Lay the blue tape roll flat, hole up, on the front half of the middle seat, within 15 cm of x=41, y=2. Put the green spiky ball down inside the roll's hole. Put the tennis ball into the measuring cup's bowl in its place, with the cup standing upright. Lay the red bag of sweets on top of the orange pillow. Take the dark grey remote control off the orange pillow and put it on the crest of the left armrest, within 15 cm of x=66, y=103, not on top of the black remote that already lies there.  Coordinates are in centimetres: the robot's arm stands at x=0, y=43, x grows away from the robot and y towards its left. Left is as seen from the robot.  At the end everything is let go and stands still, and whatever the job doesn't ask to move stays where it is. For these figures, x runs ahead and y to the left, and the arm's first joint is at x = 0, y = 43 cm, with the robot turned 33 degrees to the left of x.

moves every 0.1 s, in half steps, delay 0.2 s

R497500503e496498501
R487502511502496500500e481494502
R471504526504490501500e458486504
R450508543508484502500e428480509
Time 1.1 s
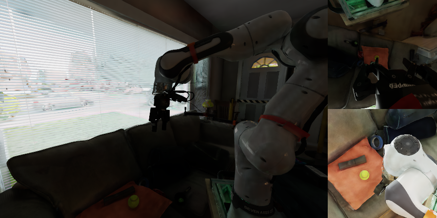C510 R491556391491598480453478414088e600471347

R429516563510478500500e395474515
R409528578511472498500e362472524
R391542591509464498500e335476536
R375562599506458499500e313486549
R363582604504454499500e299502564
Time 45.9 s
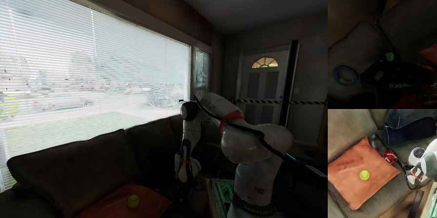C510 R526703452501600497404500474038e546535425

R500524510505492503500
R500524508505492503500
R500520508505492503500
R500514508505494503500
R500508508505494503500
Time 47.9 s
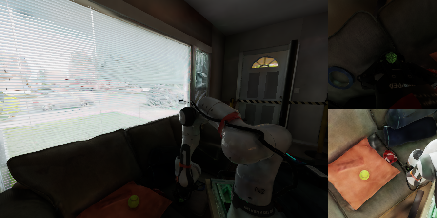C510 R526709453500600501404500470038e544541425

R500496500500500500463
R500496500500500500463
R500496500498500500466
R500496500498500500475
R500496500498500500475
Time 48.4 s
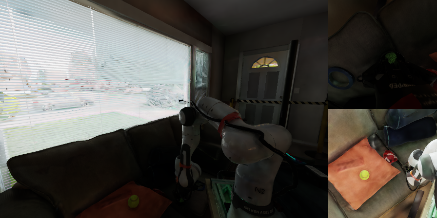C510 R526709453500600500405500470026e544541425

R500498500498500500475
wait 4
R501462496
R500424498
R500390498
R503368497
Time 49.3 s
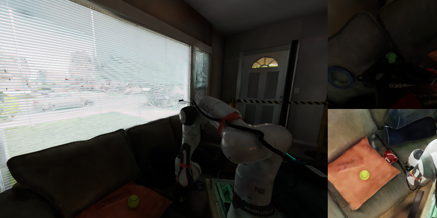C510 R525707453500600500404500470026e545539425

R505396495
R506432491
R507468489
R505492489
R502504492
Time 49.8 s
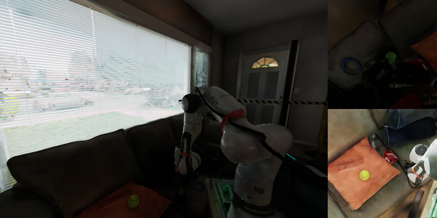C510 R525690454500600500404500471026e548524422

R500504500
R499502506
R498502508
R498502508
R496502507
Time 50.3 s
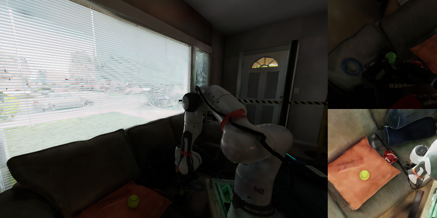C510 R526690452500600499405500469026e548522422

R496502507
R496502507
R497504505
R500504502
R500504500
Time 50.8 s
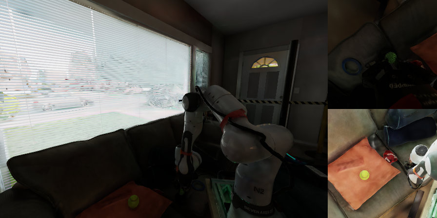C510 R526689453500600499405500470026e549522422

R500504498
R500504500
R508506510e505506503
R533508543e526512512
R570508585502500499490e556518522
R613508627e593524533
R651508650e621530536
R671508651e636534531
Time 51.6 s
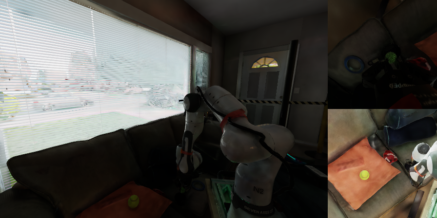C510 R530690460501600501404501471026e552523423

R667506634495498505490e636536525
R642506603494496507490e616534516
R592508568494496507490e581530507
R537510534494496507490e542522504
R495510511495496505490
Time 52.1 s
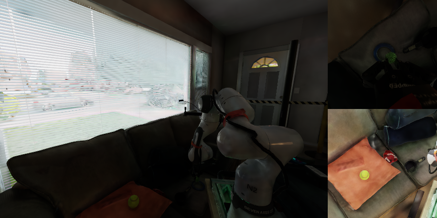C510 R564689486502600502404503472026e574527428

R476510498495496505490
R474506496495496503490
R484504496495496503490
R490502498
R494502499
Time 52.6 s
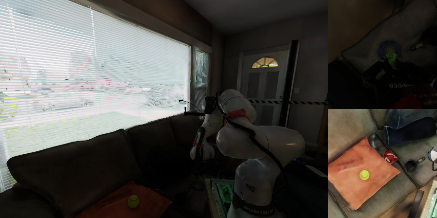C510 R567690489501600501404501472026e578529428

hold
hold
hold
hold
hold
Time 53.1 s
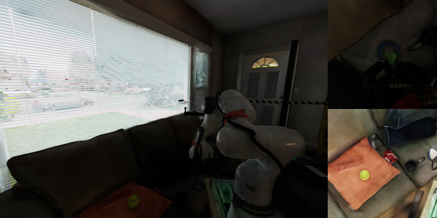C510 R566690488500600500404500470026e578530428

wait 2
R500524500
R499546498
R499560498
R500552500
R499548504
R500540508
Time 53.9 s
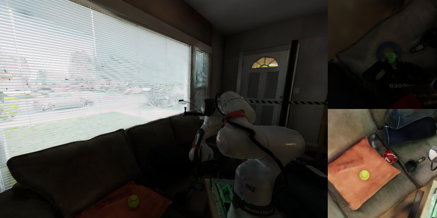C510 R566695487500600498404499471026e578533429

R502536511
R502532511
R502528511
R502526511506498499490
R502524511506498499490
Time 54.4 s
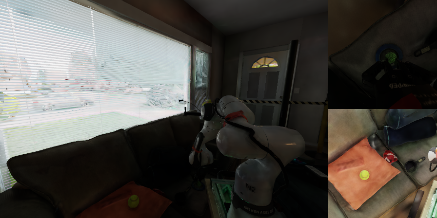C510 R566702487499600497404499471026e578540430

R502524511506498499490
R502522511506500499490
R502516511506500499490
R500510508506500499490
R500504508506500499490
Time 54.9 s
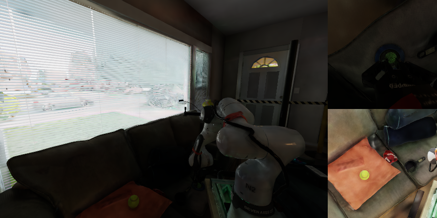C510 R566706487499600497404498471026e578544430

R500502508506500499490
R500502508506500499490
R500502508506500499490
R502502507
R503502503
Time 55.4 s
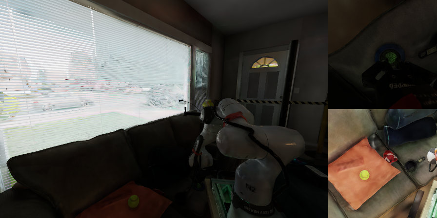C510 R565706487499600498404498471026e578545430

hold
hold
hold
hold
hold
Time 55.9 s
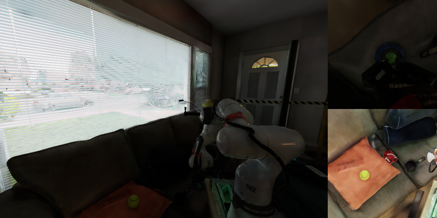C510 R566707488499600500405499470026e577545430

R500498498500500500514
R500498498500500500514
R500498498500500500515
R500498498500500500507
hold
hold
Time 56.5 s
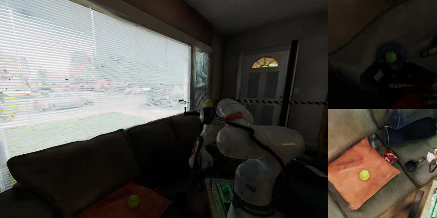C510 R566707488499600500405499470040e577545430

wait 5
R500470498
R500444500
R499418498
R497400495
R491392485496500499540
R483392477496500499540
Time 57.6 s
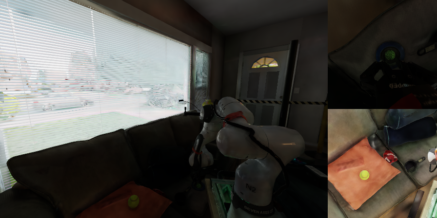C510 R566702489499600502405500470040e577541430

R484420473494500499540
R486448474494500499535
R492472475494500499525
R497486481494500499516
R499492487494500499506
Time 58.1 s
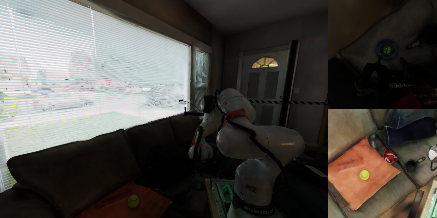C510 R564688489499600503404500471077e576528428

R500492492
R499490496
R499492498
R499494498
R498496500
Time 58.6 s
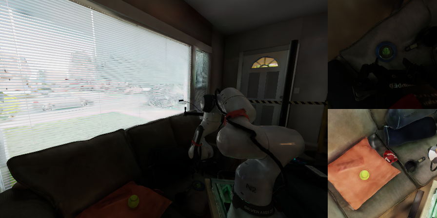C510 R564687487500600501404500471088e576526427

hold
hold
hold
hold
R485498501e498500500
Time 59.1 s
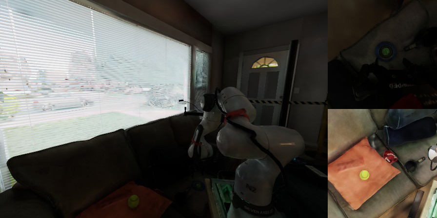C510 R564686487500600500404500471088e576525427

R445486499501496502500e476488496
R385466492501490502500e443472490
R318442478502486500500e402454478
R256420453504482499500e367434461
R309434455502486499500e391444465
R292422426502484499500e383434449
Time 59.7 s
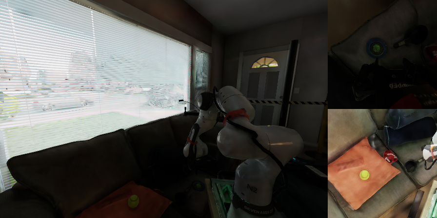C510 R546682485498600501406499466088e569523426

R278414396502482499500e379426429
R246400353504480501500e371416406
R311422380502484499500e402432422
R311416349502482499500e404428404
R322414327504482499500e417428393
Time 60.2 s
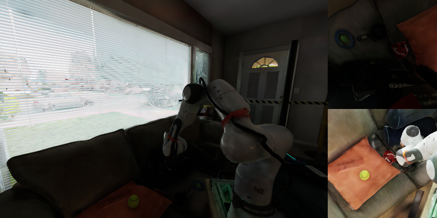C510 R499668468497600502411498454088e546511415

R322410296504480501500e422426380
R376430344504486501500e447442407
R396432343504486501500e457444405
R419440359504488501500e472450413
R433448370502488500500e480458423
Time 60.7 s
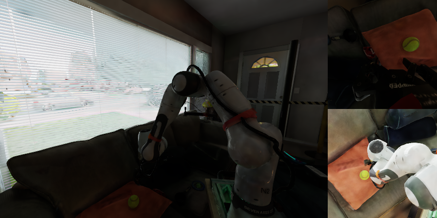C510 R463654433496600503418498443088e529500397

R451458399502492500500e486468439
R475472444e495478464
R492484484
R502494507
R502498511
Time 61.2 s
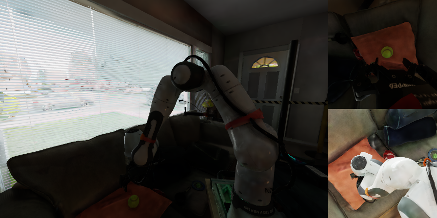C510 R452646411495600504422499438088e525494385

R500498510
R498498508
R496496507
R495496505
R495498503
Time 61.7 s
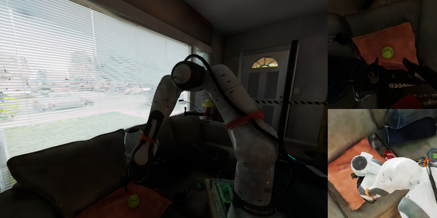C510 R453646412496600505421499438088e525493384

R494498501
R496500501
R496500501
R496502499
R496502499
